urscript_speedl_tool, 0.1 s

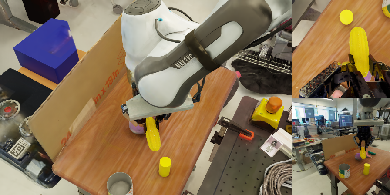R 12 678 448, 5 99 -11, -97 3 -22, 28. Camera 797, 0 78 63, 100 0 0

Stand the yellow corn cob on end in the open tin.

speedl(in_tool([0.083, 0.093, -0.024, 0.01, -0.66, 0.20]), a=5)
rq_move(255)
